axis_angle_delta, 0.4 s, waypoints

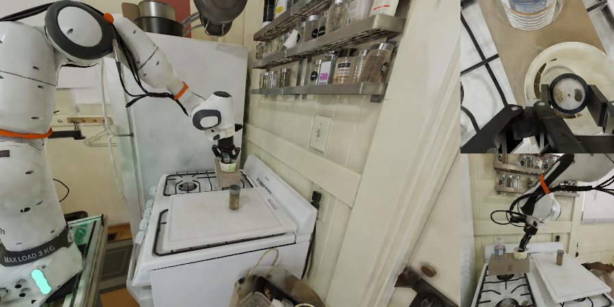R 641 185 148, 23 26 -94, 76 -65 0, 38. Camera 262 -551 470, 45 84 -32, 89 -46 5

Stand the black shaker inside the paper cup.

position: 0.7 0.3 -0.5; rotation: 0.75 -0.64 0.18 1.5; gripper: 0.0
